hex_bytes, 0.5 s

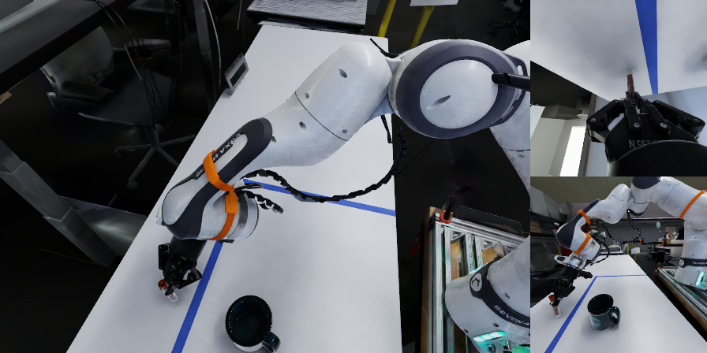R -233 695 229, -43 74 -52, 76 -1 -65, 17. Camera 774, 0 77 64, 100 0 0

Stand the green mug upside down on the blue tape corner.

8018037D67FB7F580E7C5
